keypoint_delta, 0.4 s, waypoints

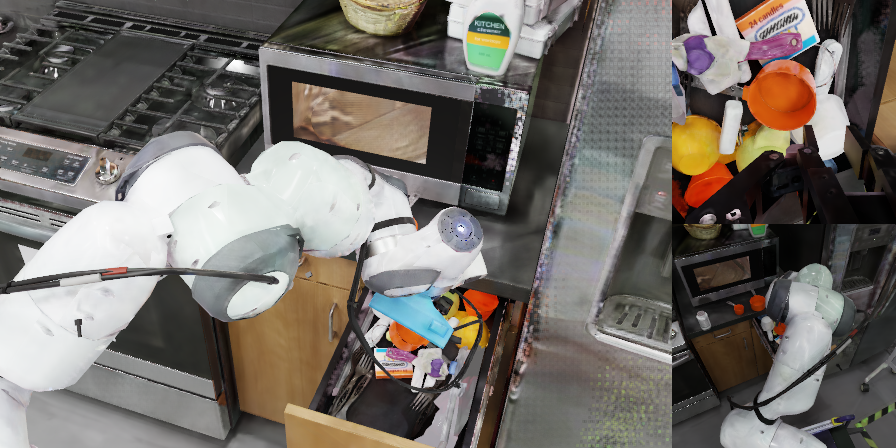R 129 971 921, -14 90 42, -86 -32 40, 28. Camera 981, 0 65 76, 100 0 0

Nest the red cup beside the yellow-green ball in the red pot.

R515507499496494515487487512
